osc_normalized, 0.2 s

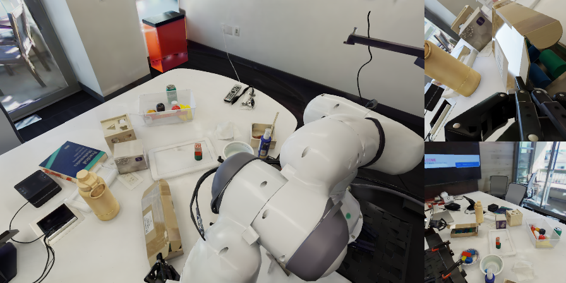R 322 422 95, 82 -52 -24, -51 -47 -72, 3. Camera 34 516 904, 42 -55 -72, -80 -61 0

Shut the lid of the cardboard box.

[-0.024, -0.041, -0.083, 0.371, -0.130, -0.047, 0.99]
